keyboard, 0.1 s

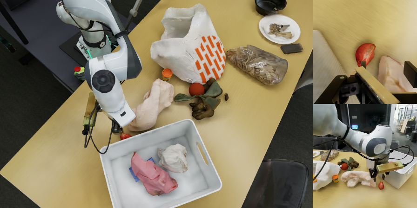R -141 910 369, 2 100 1, 7 -1 100, 61. Camera 1012, 0 89 45, 100 0 0

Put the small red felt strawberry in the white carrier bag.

> d1 f3 s1
